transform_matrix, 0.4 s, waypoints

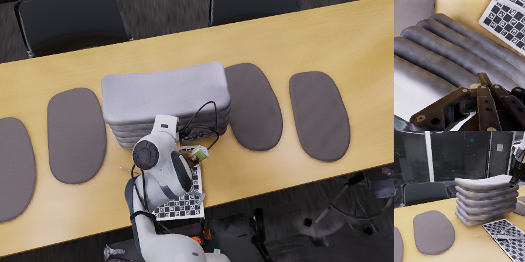R 432 5 297, 48 -24 -84, -39 80 -45, 0. Camera -5 -5 1299, 42 -5 -91, -7 -100 2
matrix: -0.783 -0.390 0.483 0.432 -0.547 0.803 -0.237 0.005 -0.296 -0.450 -0.843 0.297; gripper: 0.000

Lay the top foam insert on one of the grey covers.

matrix: -0.917 -0.079 0.391 0.579 -0.246 0.883 -0.399 -0.030 -0.314 -0.462 -0.829 0.405
